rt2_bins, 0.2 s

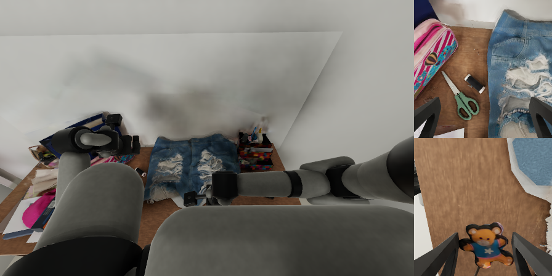R 253 36 89, -4 7 -100, 100 5 -4, 53. L 433 375 236, 58 8 -81, 13 -99 -1, 89. Base. Camera 62 60 674, 69 0 -72, 0 -100 -1

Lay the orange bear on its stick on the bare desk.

0 113 128 120 117 134 140 223 128 128 128 128 128 128 3 128 128 128
